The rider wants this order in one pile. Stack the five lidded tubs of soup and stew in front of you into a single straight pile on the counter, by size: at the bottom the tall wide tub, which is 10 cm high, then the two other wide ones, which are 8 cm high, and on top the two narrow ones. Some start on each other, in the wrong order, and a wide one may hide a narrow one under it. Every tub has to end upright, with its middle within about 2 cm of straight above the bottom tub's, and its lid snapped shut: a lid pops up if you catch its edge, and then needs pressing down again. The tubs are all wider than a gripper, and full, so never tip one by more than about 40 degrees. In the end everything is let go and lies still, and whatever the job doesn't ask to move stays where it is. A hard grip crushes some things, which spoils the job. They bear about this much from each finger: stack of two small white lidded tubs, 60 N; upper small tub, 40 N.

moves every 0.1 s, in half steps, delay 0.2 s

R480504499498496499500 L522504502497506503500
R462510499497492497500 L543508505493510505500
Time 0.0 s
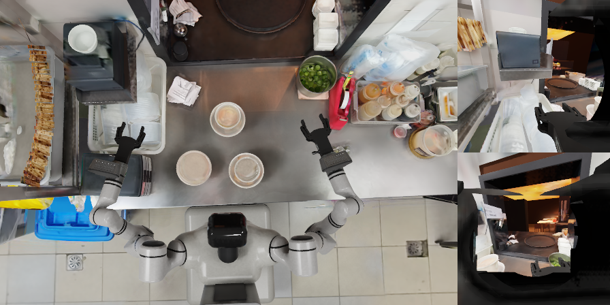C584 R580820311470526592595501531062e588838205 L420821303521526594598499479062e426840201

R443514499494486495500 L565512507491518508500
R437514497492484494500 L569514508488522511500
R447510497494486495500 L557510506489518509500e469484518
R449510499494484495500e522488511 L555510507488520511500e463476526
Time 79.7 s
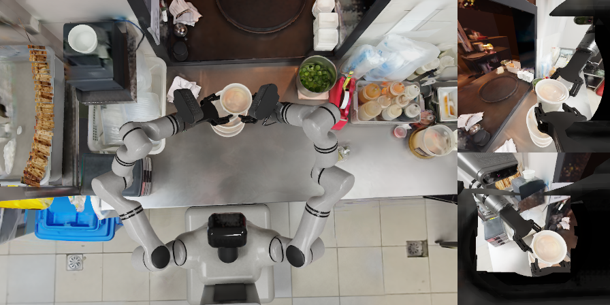C584 R518784312449582526545499589063e575753257 L502783312569561538548500412063e422770252

R477516502 L484524500
R482518500500500503500 L488528498
R487518500 L494526498
R490514502 L497522497
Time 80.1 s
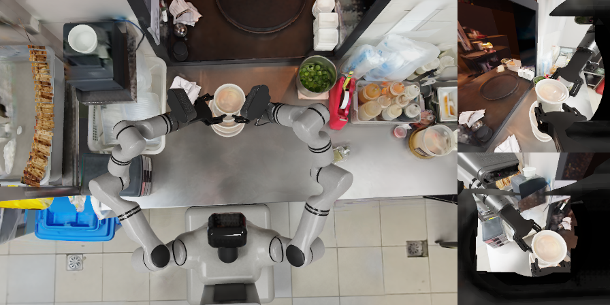C584 R514787312449582527546499589063e575755258 L498787313569562538547500412063e419773251

R493510502 L498518499
R493508502 L500516500
R500502503 L493510499
R509496502 L484504497
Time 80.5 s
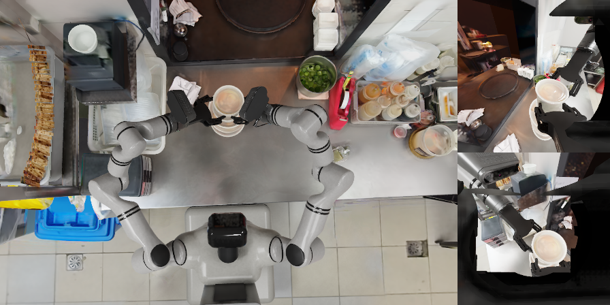C584 R513791312449582527546499589063e577758259 L497790313569562537547500412063e418776251

R518494500 L475500495
R529492503 L468500494
R525494508 L477508493
R523478504 L478492489
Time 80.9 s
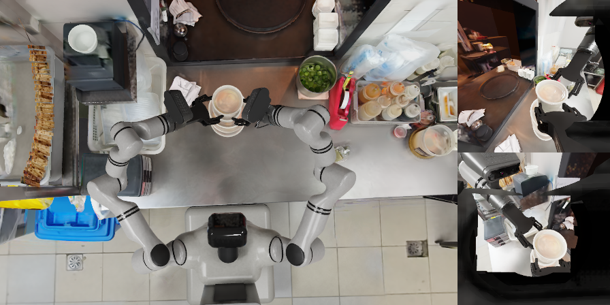C584 R514790311447581525544501590062e579758258 L495789313570560538547500412063e417776250

R527462499 L473474482
R520468504 L480480486
R510486506 L489500491
R506498508 L495510493
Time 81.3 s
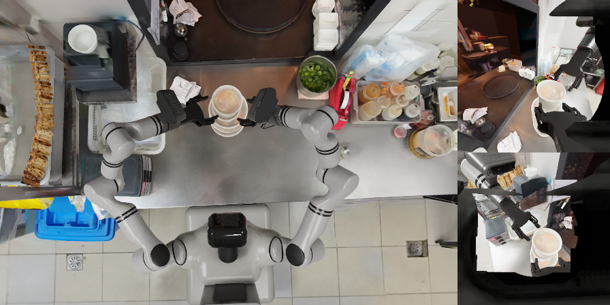C584 R518786310447581525544501590062e580756257 L491785312570560538548500412063e415773249

R508498509 L495510493
R508500509 L494512495
R508500509 L495508496
R505500507 L497506497
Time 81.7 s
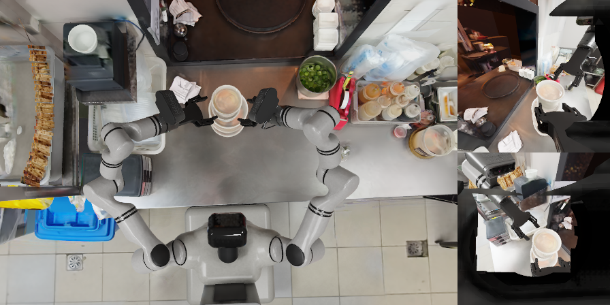C584 R518785310447581525544500590062e580755257 L491785311570561537547500412063e415772249

R503498505
R502500504
hold
hold
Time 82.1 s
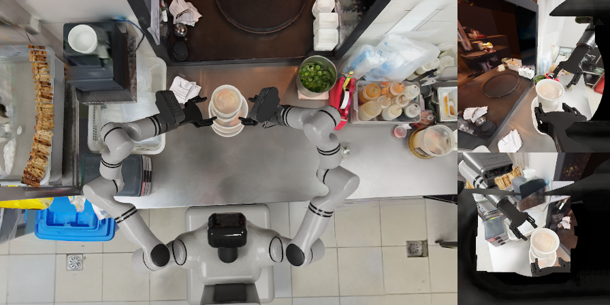C584 R519785311448581526545500589062e580755257 L490786311570562537547500412063e415772249

hold
R511492493 L488492495
R523484488 L478482489
R535474483 L464472483
R542468478 L457468480
R538470480 L462470483
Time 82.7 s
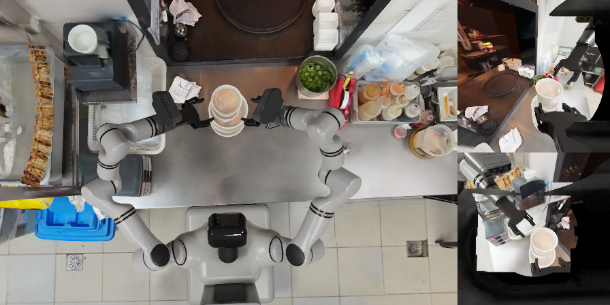C584 R522783309448581527545500589062e581754256 L488784309570562536546500411063e414771248

R530474483 L469474487
R516486490 L484486491
R505494497 L494494498
hold
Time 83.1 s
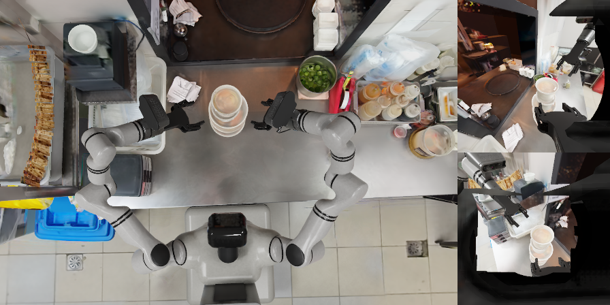C584 R529778306448581527546500589062e584751253 L481778306570562537547500412063e411768245

hold
hold
hold
hold
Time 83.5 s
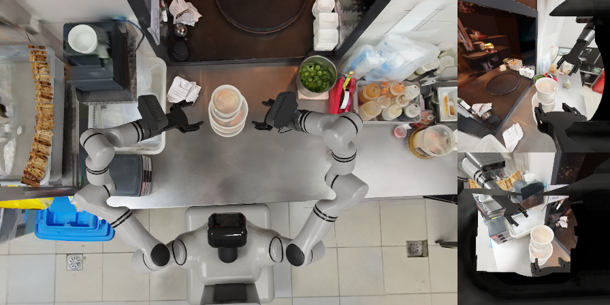C584 R529778306448581527545500589062e584750253 L480778306570562537547500412063e411768245

hold
hold
hold
hold
